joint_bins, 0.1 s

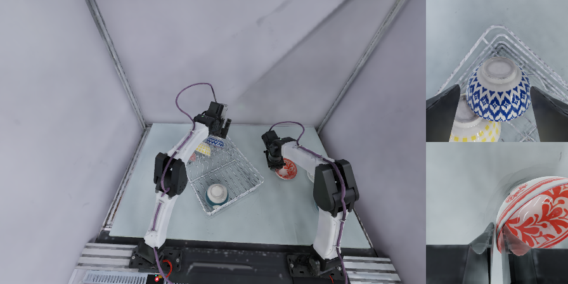R joints 19 118 90 -47 19 11, 407 -221 57, 33 -23 -91, 5 -96 26, 6. L joints -23 135 131 -43 -8 -1, 554 88 164, 69 -16 -70, -30 -95 -8, 81. Camera -83 70 830, 65 3 -76, 4 -100 -1

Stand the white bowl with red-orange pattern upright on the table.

128 128 127 128 127 128 0 128 128 128 128 128 128 248
